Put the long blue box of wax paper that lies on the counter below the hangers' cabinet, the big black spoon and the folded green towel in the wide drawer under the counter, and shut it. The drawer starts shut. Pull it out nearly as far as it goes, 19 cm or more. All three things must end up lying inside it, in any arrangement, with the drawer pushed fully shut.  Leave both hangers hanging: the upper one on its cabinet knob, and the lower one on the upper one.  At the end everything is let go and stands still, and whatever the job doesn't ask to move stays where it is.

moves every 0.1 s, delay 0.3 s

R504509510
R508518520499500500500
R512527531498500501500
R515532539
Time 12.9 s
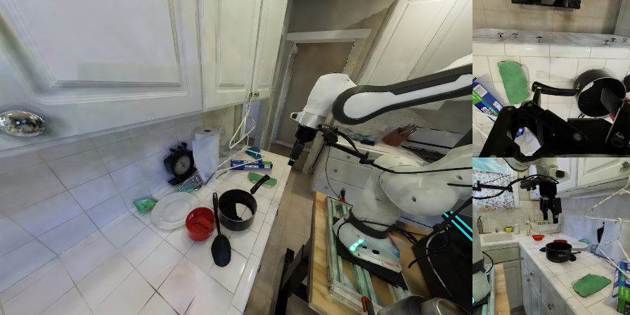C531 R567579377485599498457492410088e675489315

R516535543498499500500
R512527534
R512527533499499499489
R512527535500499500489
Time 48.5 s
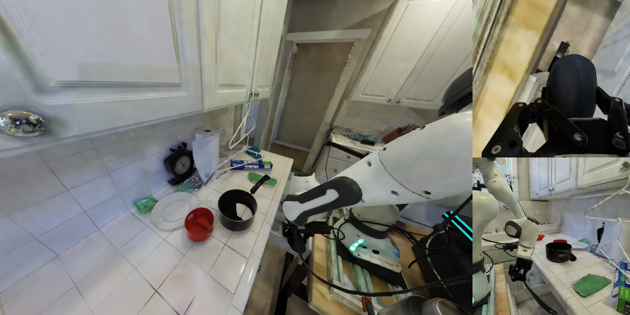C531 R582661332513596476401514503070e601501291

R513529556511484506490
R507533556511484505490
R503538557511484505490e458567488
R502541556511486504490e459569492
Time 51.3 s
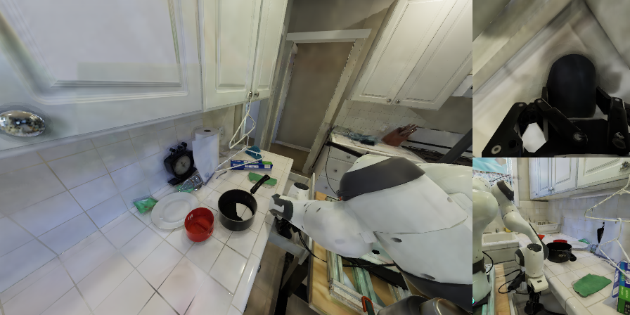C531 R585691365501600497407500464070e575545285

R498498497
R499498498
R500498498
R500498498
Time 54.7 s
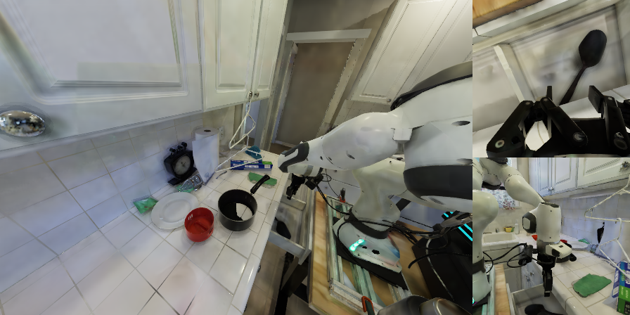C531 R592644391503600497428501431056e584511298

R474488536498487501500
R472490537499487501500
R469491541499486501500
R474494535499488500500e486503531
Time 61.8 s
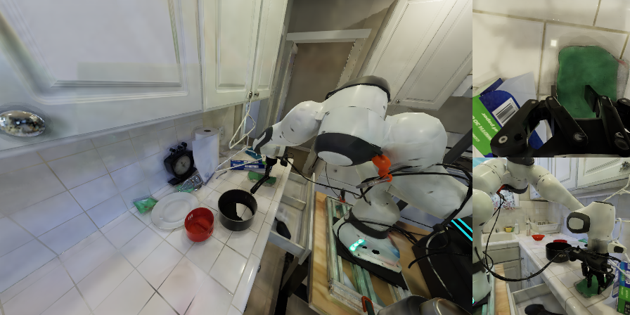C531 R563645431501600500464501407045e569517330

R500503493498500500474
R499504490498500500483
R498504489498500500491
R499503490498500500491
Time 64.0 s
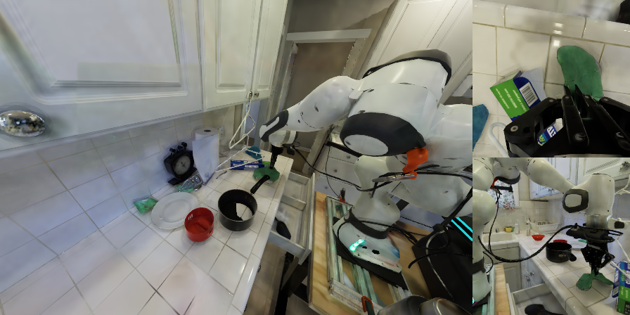C531 R567623430500600503465503406009e579506322

R504492492497502499491
R503492493498502500491
R501494495
R501497497
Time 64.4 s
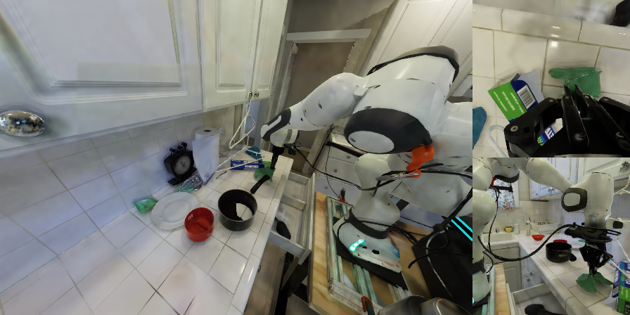C531 R568623428500600502465502406009e580504322

hold
hold
hold
hold
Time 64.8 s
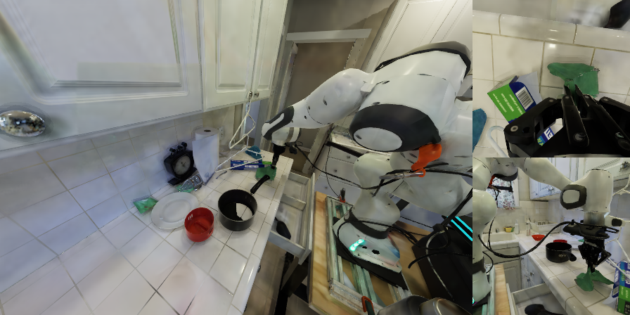C531 R569621427500600500463500407009e582503321

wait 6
R505494499502503498491
R511487497504506497491
R517489494507512494491
R520494491510517492491
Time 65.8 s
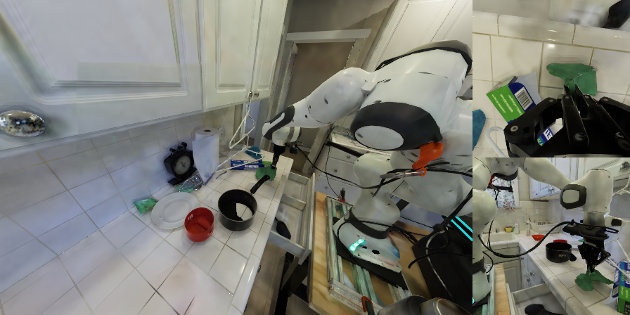C531 R569621426500600500463500407009e582502321

R523503487512520490491
R524508486514522488491
R527509485516523488491
R527508485518523489491e493540442
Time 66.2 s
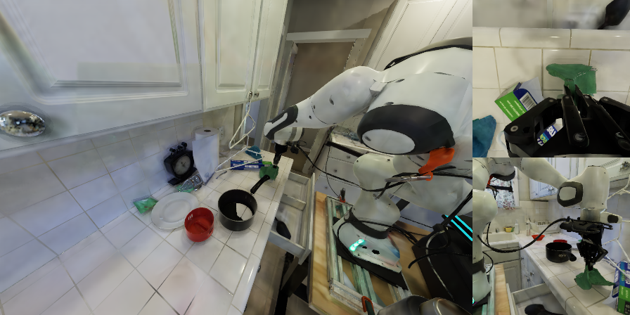C531 R572619425503600503452503412009e583503316

R531506482519523490491e500540439
R533504479519523490491
R536502475518523490491
R538499473518523491491
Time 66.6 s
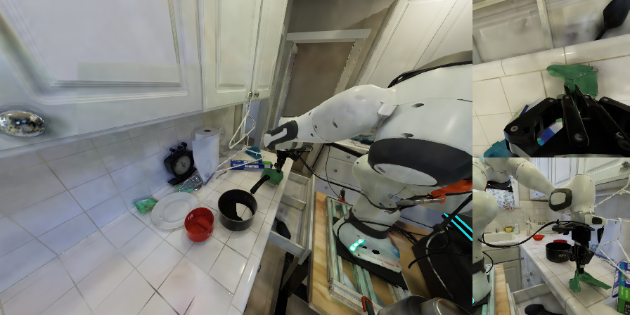C531 R577622418515598509435517426009e581510303

R531497481515517493491
R530496477512517494491
R529496472509519495491
R525496475507517496491
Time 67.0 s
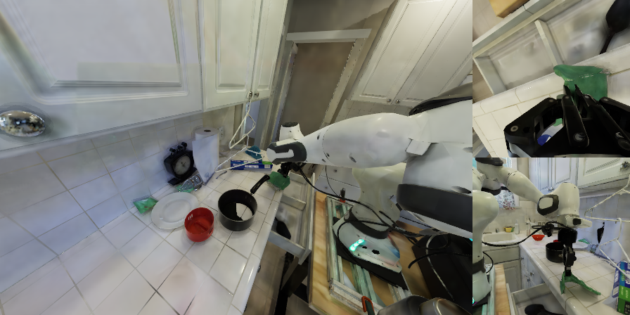C531 R586624409527595517423531445009e585518289

R523497471505518498491
R521499467503519499491e524514472
R518499471502517500491
R514508470500516502491
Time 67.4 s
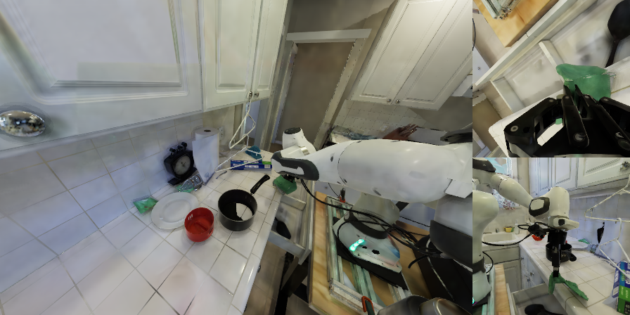C531 R593625400534592517416539461009e590524278

R511516469498516504491
R508521470497516506491
R503530471496514508491
R500538472495512510491
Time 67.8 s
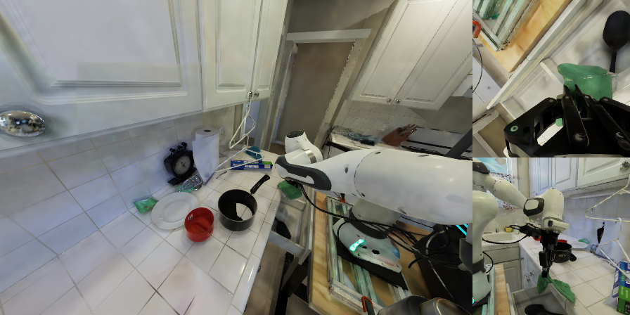C531 R597626390537592511411539476009e595526273

R497544472494510511491
R498534481496507509491
R495534487498505512491
R491537489499504515491
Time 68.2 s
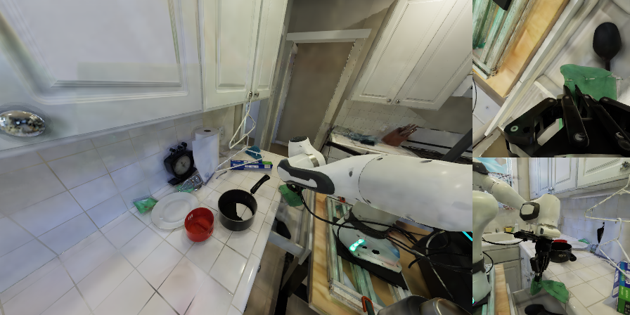C531 R598634382533595502406533487009e596526272

R490542487499503517491
R491545491501501518491
R492546497503499519491
R494539502504498517491
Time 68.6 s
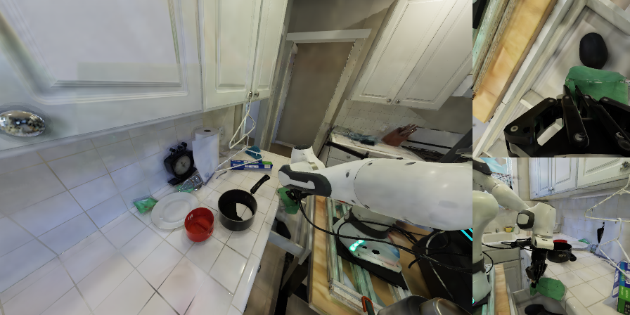C531 R595645376522597497403522491009e595524274

R503538511504498511491e463511528
R509538519504498507491e457522531
R513541526504498504491
R512531526504499502491
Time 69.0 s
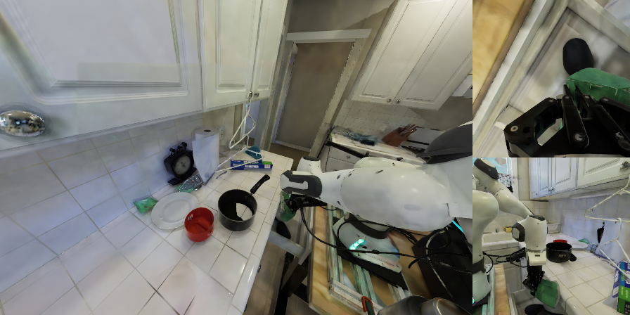C531 R592659371505600496400504492009e589525279

R516532529505499500491
R516532528505498499491
R517532525504498499491e472542518
R518531523504498499491e475541517
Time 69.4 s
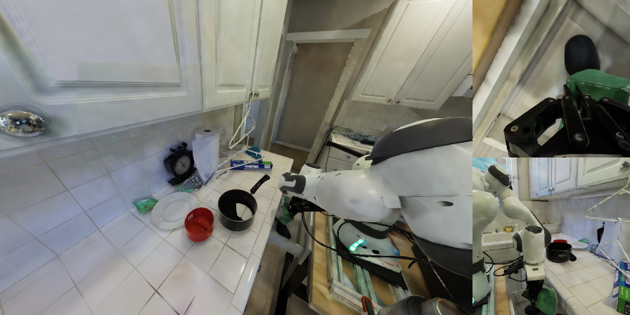C531 R594669374499600496400499492009e579530287

R516523521504498499491
R514520519503498500491
R513516517503498500491
R513515516503499500491
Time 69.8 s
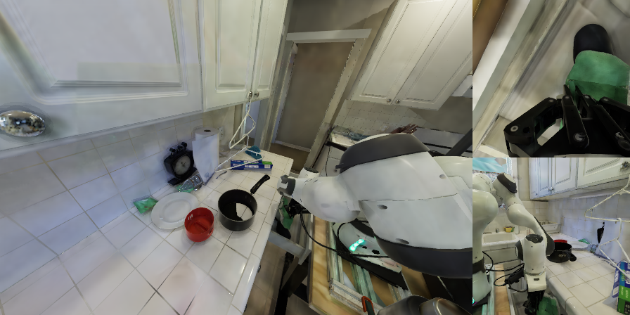C531 R597677377500600497400499491009e572538291

R513514515503499499491
R513513515503499499491
R512512515504498499491
R512512515504498500491
